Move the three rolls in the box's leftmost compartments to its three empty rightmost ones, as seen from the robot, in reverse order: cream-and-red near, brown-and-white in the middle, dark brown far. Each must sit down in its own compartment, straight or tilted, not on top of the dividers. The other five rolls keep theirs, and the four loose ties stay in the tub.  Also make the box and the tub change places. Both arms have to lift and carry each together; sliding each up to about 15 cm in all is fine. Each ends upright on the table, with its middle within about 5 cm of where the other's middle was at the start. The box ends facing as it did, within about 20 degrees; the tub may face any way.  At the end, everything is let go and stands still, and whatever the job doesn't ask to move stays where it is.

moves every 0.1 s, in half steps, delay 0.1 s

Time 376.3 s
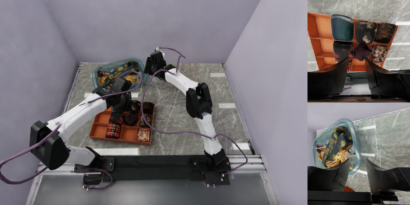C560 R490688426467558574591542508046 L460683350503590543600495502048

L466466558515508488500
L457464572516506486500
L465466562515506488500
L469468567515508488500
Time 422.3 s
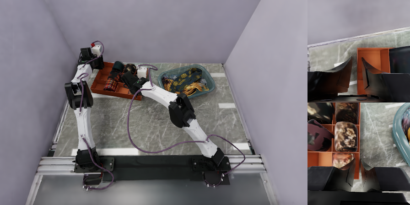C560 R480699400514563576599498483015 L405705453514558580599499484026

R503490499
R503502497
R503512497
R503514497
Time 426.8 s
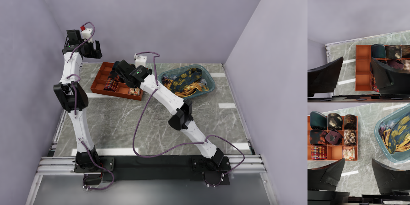C560 R481670390515563576598498482082 L406669442513557581599499485082

L501510504
L501510504
L501510503
L499510504
L499510502
L499510502
L499506502
L499504502
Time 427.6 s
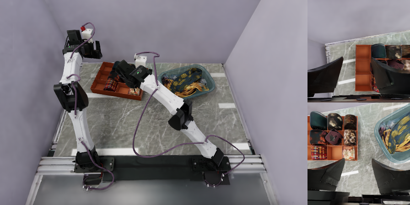C560 R481670390515563576598498482082 L406670443513558581599499485082

L499504502
hold
hold
hold
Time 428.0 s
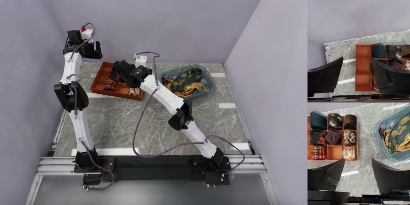C560 R481670390515563576598498482082 L406671443513558580599499485082

hold
hold
hold
hold
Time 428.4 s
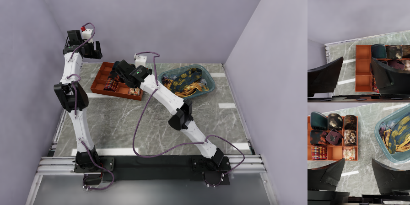C560 R481670390515563576598499482082 L406671443513557581599499485082

hold
hold
hold
hold
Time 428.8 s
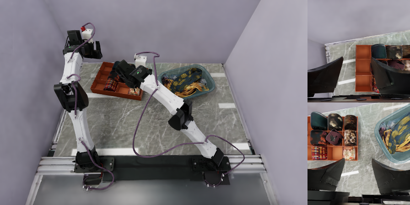C560 R481670390515563576598499482082 L406670443513557581599499485082

hold
hold
hold
hold
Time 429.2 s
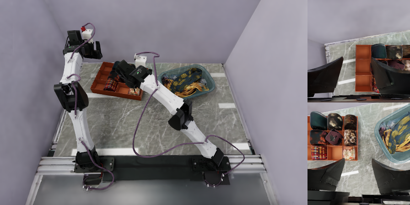C560 R481671390515563576598498482082 L406671443513558581599499485082

done
